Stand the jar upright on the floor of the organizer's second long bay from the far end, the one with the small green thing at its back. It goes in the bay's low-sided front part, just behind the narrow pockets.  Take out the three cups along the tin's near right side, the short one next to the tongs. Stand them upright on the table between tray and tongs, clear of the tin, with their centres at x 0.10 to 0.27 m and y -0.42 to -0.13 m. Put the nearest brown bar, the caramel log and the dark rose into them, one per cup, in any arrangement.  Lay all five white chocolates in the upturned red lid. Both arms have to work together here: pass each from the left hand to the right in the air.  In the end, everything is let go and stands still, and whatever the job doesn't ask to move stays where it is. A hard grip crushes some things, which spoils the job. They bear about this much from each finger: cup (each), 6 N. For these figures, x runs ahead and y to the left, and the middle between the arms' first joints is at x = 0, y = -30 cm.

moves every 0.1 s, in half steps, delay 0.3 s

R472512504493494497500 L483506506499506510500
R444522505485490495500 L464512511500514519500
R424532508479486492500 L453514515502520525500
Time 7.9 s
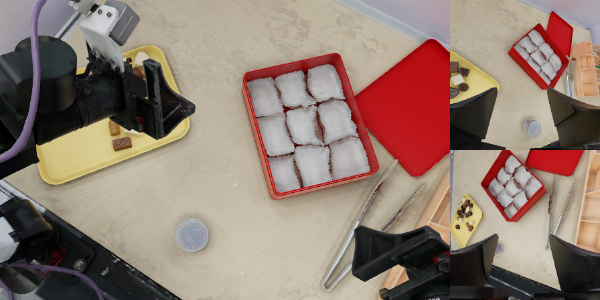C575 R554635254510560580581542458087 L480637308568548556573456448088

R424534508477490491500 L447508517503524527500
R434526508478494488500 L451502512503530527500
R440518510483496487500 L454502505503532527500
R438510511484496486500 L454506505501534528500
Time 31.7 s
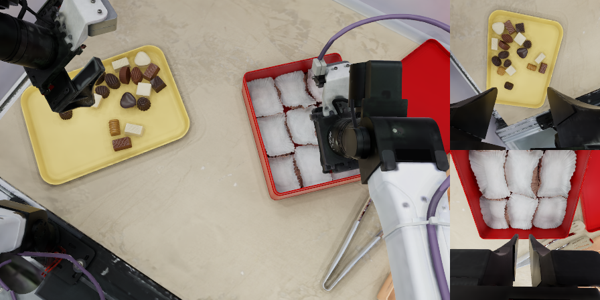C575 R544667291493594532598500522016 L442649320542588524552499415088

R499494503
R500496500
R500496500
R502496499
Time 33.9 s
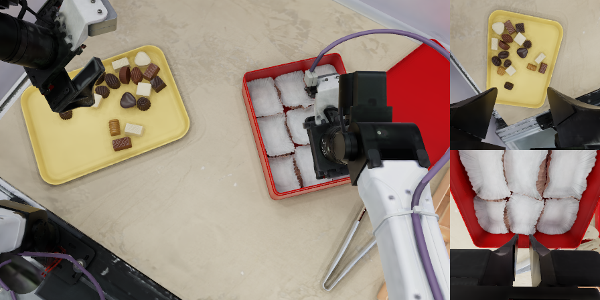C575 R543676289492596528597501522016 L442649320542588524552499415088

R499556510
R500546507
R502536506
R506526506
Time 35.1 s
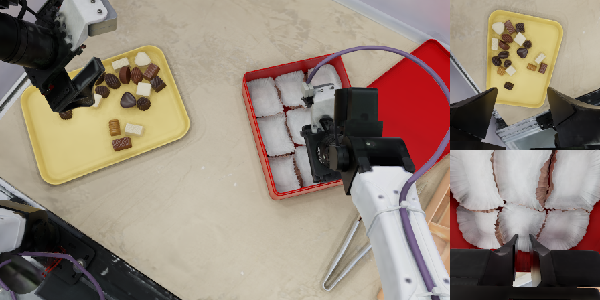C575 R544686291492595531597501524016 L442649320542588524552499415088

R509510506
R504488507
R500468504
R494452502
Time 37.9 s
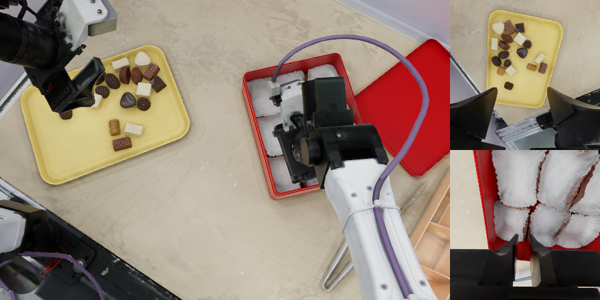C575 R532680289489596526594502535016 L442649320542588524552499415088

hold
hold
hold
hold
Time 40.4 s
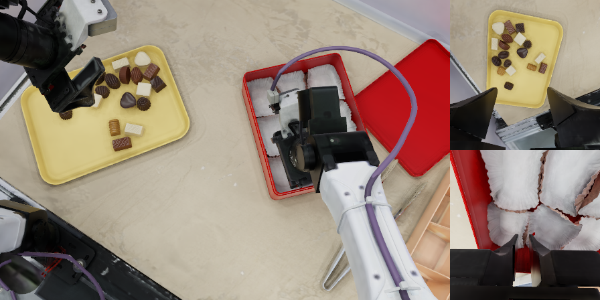C575 R533686288490596525594501533016 L442649320542588524552499415088

hold
hold
hold
R500500500496502512500
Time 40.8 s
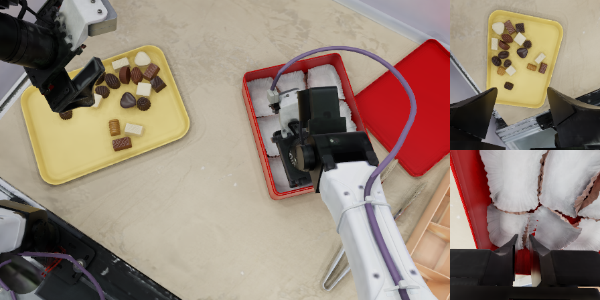C575 R533687288490596525594501533016 L442649320542588524552499415088

R500500500492502524500
R498498501487502536495
R498492501486502545495
R496484500486500549500
R487486494484498550500
R480486491485496552500
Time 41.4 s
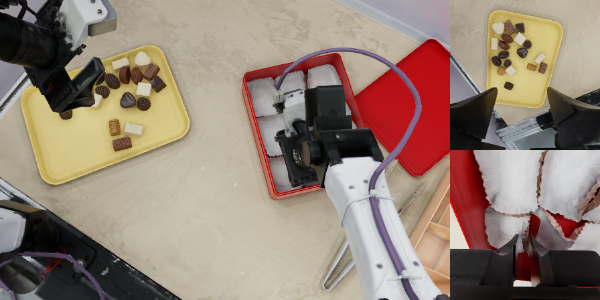C575 R533688289483596522594510531014 L442649320542588524552499415088

R479486489485494552500
R479488489488492541500
R478490488490492530500
R478494488494490520500
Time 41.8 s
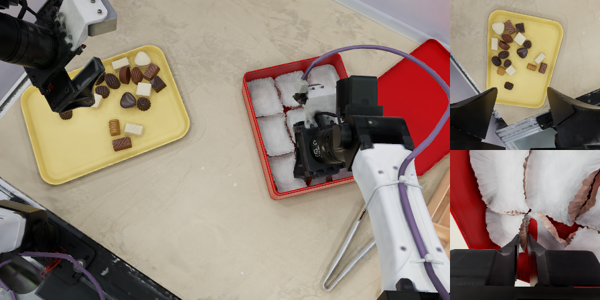C575 R535688290465592518592530526012 L442649320542588524552499415088

R483494487497492514500
R484494489496492512500
R486496490497492511500
R487496491496494509500
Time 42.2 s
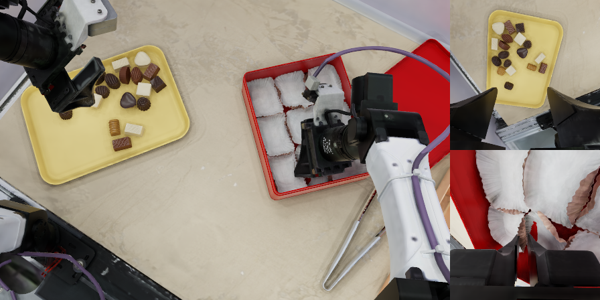C575 R535687290456588515588540525012 L442649320542588524552499415088

R493496493499496506500
R495496496
hold
hold
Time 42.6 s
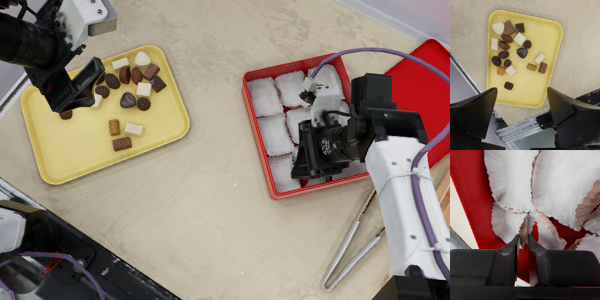C575 R533687289452586513586544527012 L442649320542588524552499415088

hold
hold
hold
R501500502502500499494
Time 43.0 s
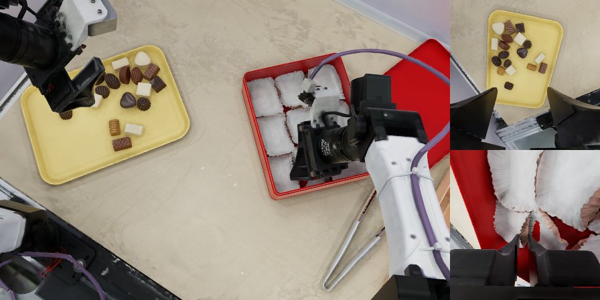C575 R533687288450586512585545527012 L442649320542588524552499415088

R502498503502500499494
hold
hold
hold
hold
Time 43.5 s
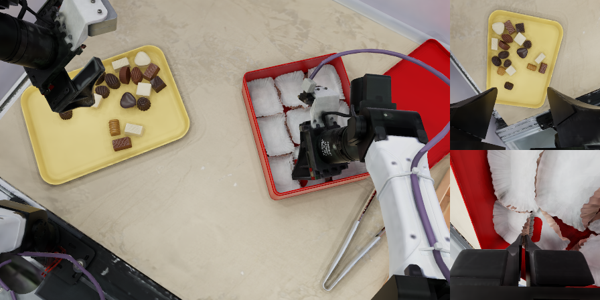C575 R533687288450586512585545527002 L442649320542588524552499415088

R502492503
R502484503
R503476505
R504466507
R505454508
R507446507
R507434503
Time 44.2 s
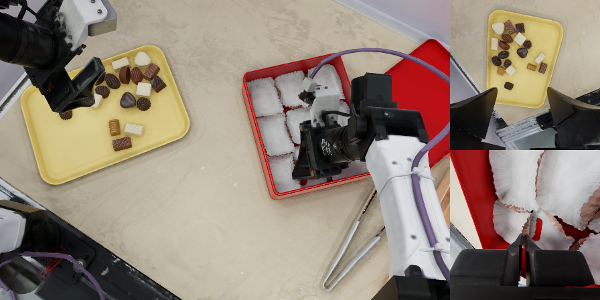C575 R533685289450586512585545527002 L442649320542588524552499415088

R506426498
R505420490493502500500
R504416483490502499500
R504444481488502500500
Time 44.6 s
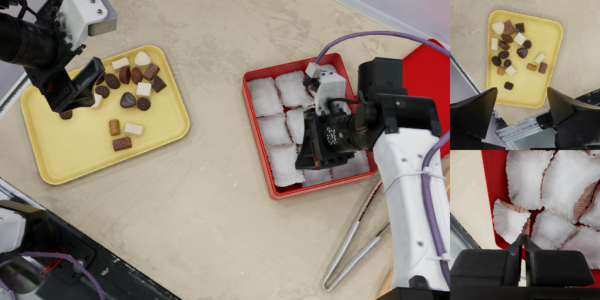C575 R533676292450586515585544529002 L442649320542588524552499415088

R503472479488502500500
R503500475486502500500
R504510481487502499500
R504510488490502499500
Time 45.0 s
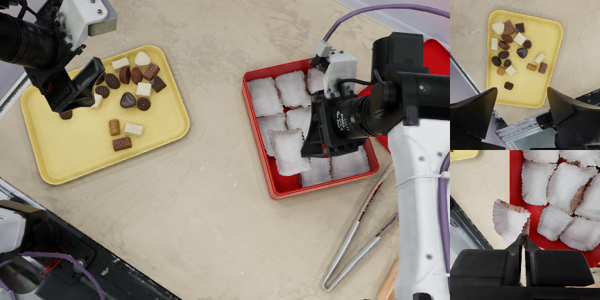C575 R533663293450585517585543531002 L442649320542588524552499415088

R505508492494502499500
R505504497
R504498500
R504498500
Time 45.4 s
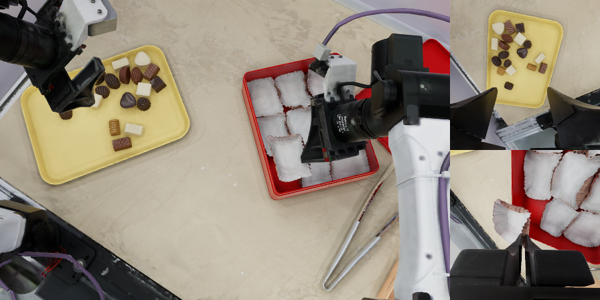C575 R533664291450586513585545528002 L442649320542588524552499415088

R504498500
R504498500
R504498500
hold
hold
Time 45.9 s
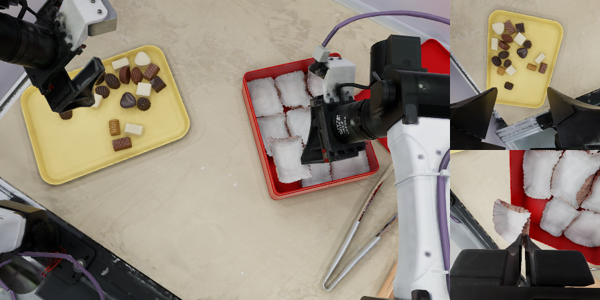C575 R533664291450586512585545528002 L442649320542588524552499415088

hold
hold
R498496501
R499494503
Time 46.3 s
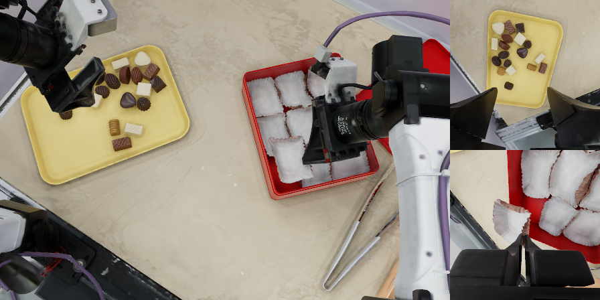C575 R534665290451586512585545527002 L442649320542588524552499415088

R499494503
R499492503
R498492504
R499494503
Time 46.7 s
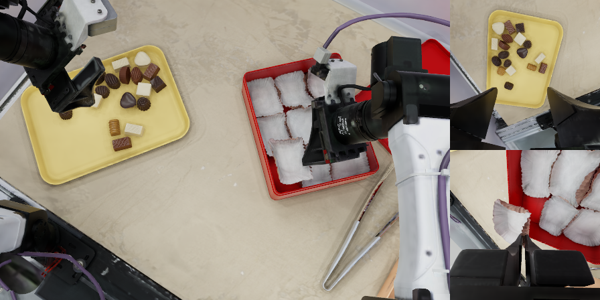C575 R534665290451586511585545527002 L442649320542588524552499415088

R499494503
R499494503
R499494503
R498494501
R498494501
R498496501
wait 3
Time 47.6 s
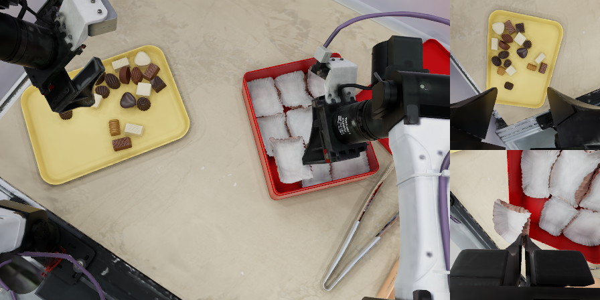C575 R534664290451586512585545527002 L442649320542588524552499415088

hold
R470500490
R442500482
R431500477498498501500
R412496480
R408500482
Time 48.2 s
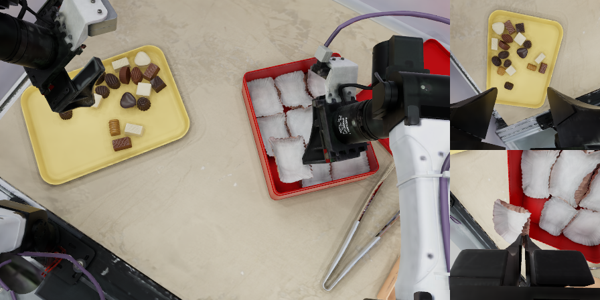C575 R533664290451586512585545527002 L442649320542588524552499415088

R421508479
R421510479499500498500
R420508482
R426508483
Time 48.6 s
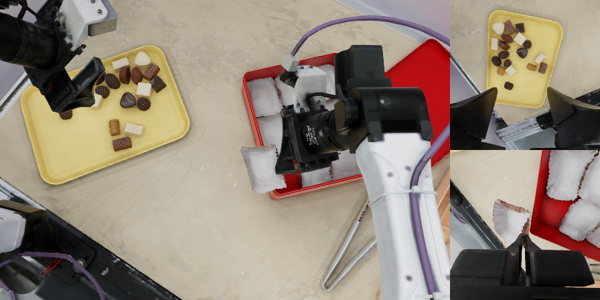C575 R520663285450586511584545529002 L442649320542588524552499415088

R420508482
R419508480
R424510481500502500500
R421510479
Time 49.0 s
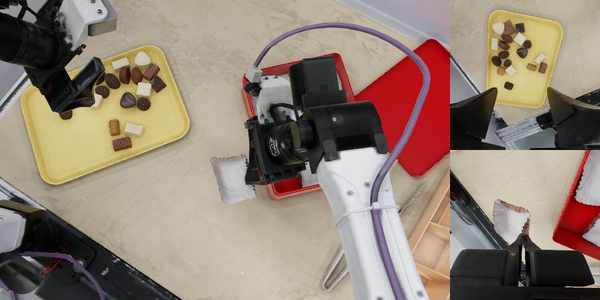C575 R508663281450586510584545530002 L442649320542588524552499415088

R419508480
R426510483501502497500
R426520480
R430532483
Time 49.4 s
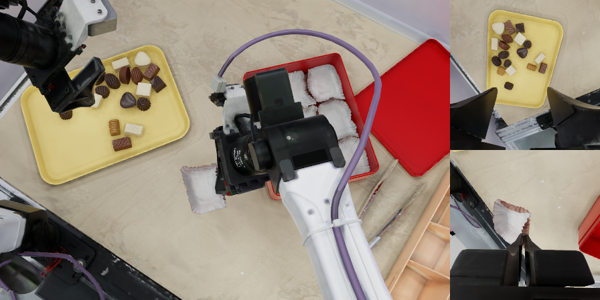C575 R495662277450586510584545531002 L442649320542588524552499415088

R449554487
R465570496499502498500
R483580503
R492580510
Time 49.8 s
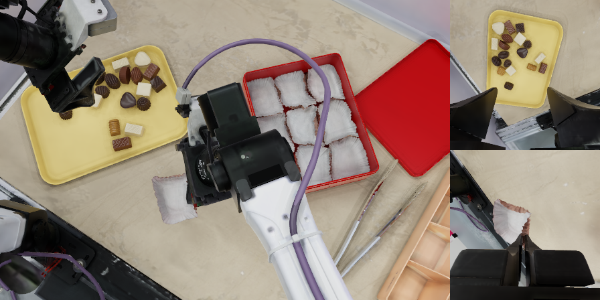C575 R484664273450586509584545532002 L442649320542588524552499415088

R495576510
R495572510
R495568510
R497570507
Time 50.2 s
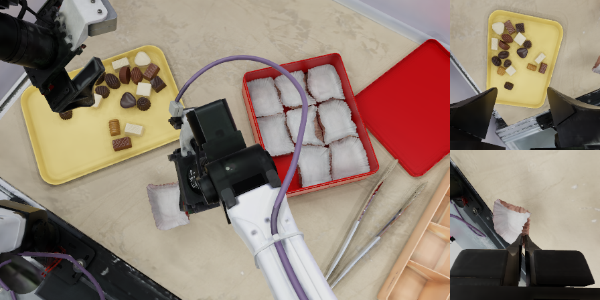C575 R481672272450586509584545531002 L442649320542588524552499415088

R498566501
R499566498495500496500
R499564498495500496500
R501564497495500496500
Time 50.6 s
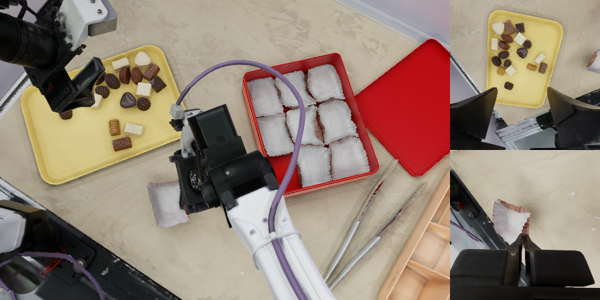C575 R481676273449585512583545532002 L442649320542588524552499415088

R501564497494500494500
R501566497492500495500
R501562497492500495500
R501556494492500495500
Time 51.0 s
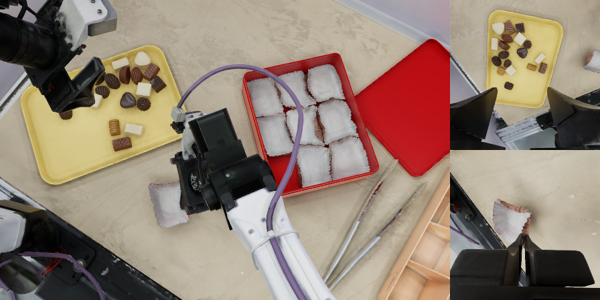C575 R481679274449585513583545533002 L442649320542588524552499415088

R502550492492500495500
R502546492492500495500
R502546492492500495500
R502544492492500495500
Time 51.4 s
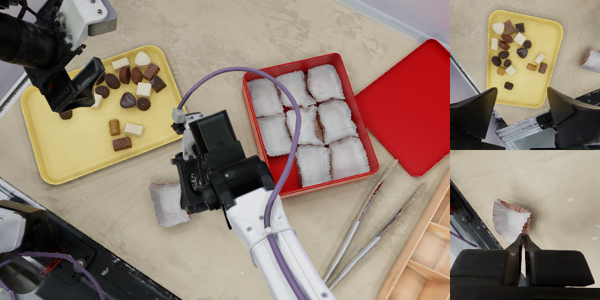C575 R480681274449585513583545532002 L442649320542588524552499415088

R502540492492500495500
R501528494495500496500
R499512498
hold
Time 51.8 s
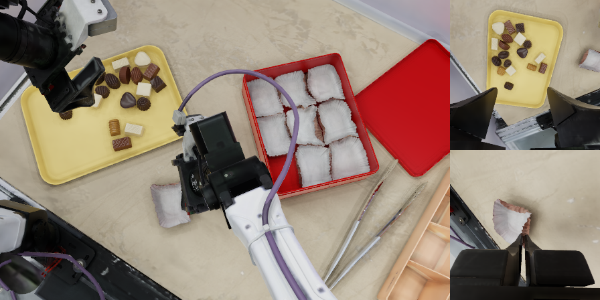C575 R481685274450586512584545532002 L442649320542588524552499415088

hold
hold
hold
hold
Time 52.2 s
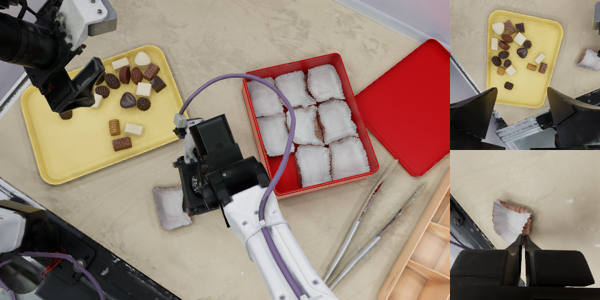C575 R481687273451586511584544531002 L442649320542588524552499415088

R501500497500500500511
R501500497500500500511
R501500497498500501508
R498496501
R499494503
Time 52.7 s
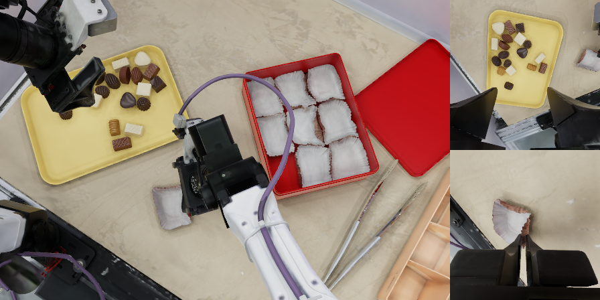C575 R481687273451587511584544531008 L442649320542588524552499415088

R499494503
R506476506
R515460509
R519434512
R521414511
R524390508502498499500
R525372503502498496500
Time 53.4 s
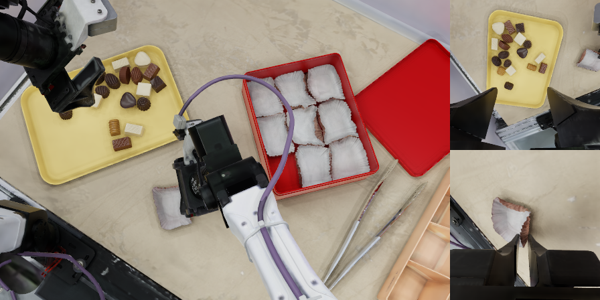C575 R481686273452587510585544530013 L442649320542588524552499415088

R540380503504498488500
R558398506507500477500
R585430508507504462500
R606454514508506452500
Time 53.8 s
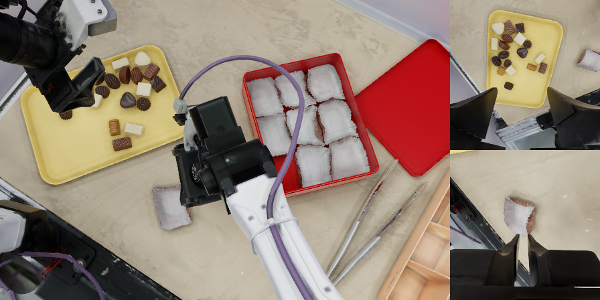C575 R482675276452587510585543530013 L442649320542588524552499415088

R616472519509508447500
R623486522509508443500
R597496515504504455500
R598502516503504453500
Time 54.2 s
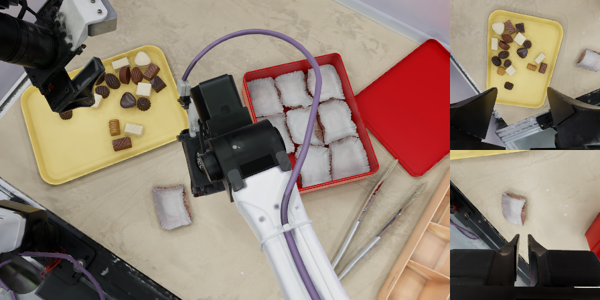C575 R490665279464592516591530530013 L442649320542588524552499415088

R603502518504504450500
R587498514505504459500
R596494517507506455500
R604494519508506450500
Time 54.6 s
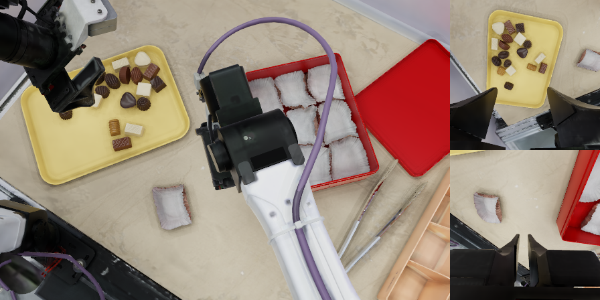C575 R501664282484597520596510528013 L442649320542588524552499415088

R588492516507504458500
R595494520506506454500
R605494524507508451500
R588492520506506456500
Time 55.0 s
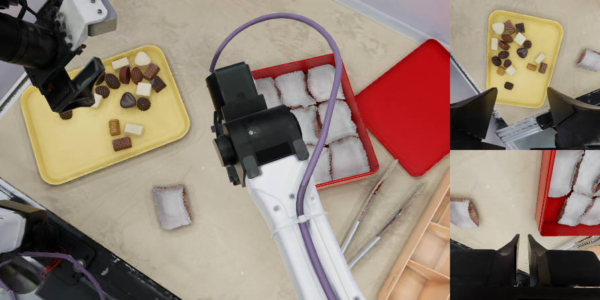C575 R511665285502597524596491525013 L442649320542588524552499415088

R595488523506506454500
R598486528510506451500
R590494533511506453500
R580506537509506459500
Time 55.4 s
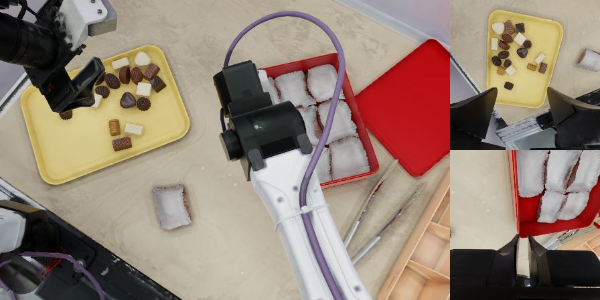C575 R521667288520595526594474522013 L442649320542588524552499415088

R556528526506504468500
R538544516504502476500
R528536506504502483500
R520532506504502488500
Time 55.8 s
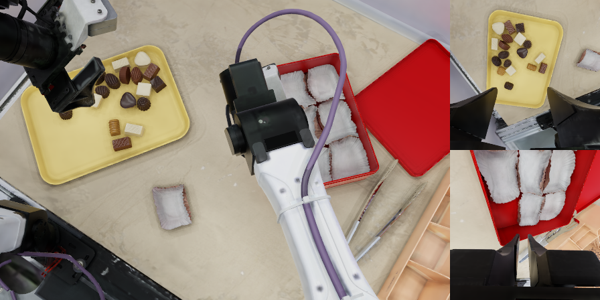C575 R530668292536589528589458519013 L442649320542588524552499415088

R515524509505500490500
R514524508505500490500
R515522502504502491500
R515520502504502491500
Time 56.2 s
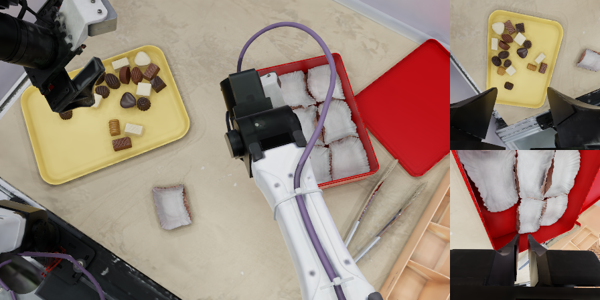C575 R532675292540587528587454519013 L442649320542588524552499415088

R514514503504502491500
R514514503502500492500
R513514501502500492500
R512518500501500490500
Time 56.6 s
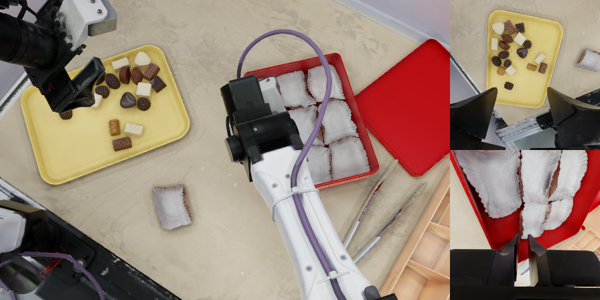C575 R532679292540587528587454518013 L442649320542588524552499415088

R512514500501500490500
R512508500501500490500
R512502500501500490500
R512498500499500491500
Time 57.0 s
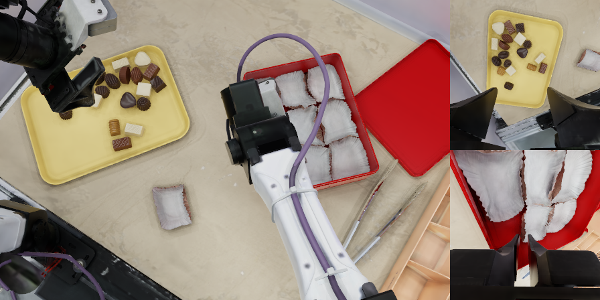C575 R532682292540587529587454518013 L442649320542588524552499415088

R513498499499500491500
R512498497499500491500
R511496498499500491500
R508496497500500493500
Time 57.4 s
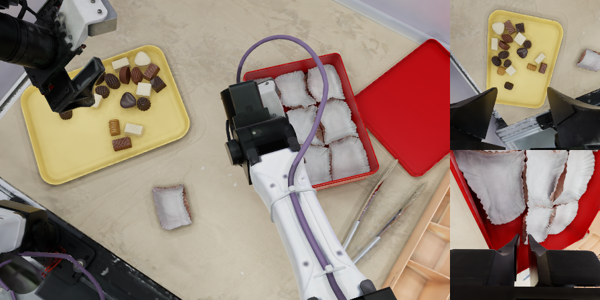C575 R532682292540587529587453518013 L442649320542588524552499415088

R505498497
R503500498
hold
hold
